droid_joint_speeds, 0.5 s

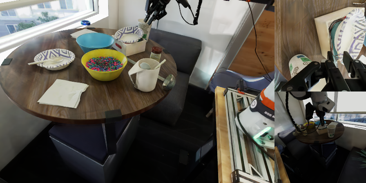R joints 4 11 -36 -114 44 126 -15, 587 -237 141, 37 32 -87, 58 65 49, 26. Camera 352 534 364, 22 -71 -66, -92 -38 10

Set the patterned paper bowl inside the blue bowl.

[-0.01, 0.00, 0.01, -0.02, 0.04, 0.00, -0.02, 0.70]
